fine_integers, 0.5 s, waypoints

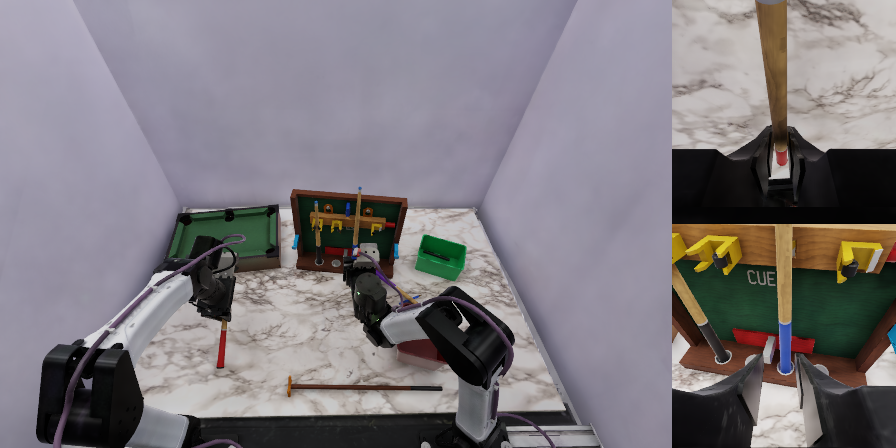R 434 -77 130, 100 6 -1, 6 -100 0, 35. L 282 271 93, 28 -5 -96, -4 -100 4, 12. Camera -96 -5 840, 68 -2 -73, -2 -100 1
43413,-7669,13037,-22022,-726,-21834,3458,28192,27055,9347,30644,-585,4355,1247

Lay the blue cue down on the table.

43484,-7783,12922,-22087,-725,-21823,3433,25758,30334,4499,31459,216,292,0
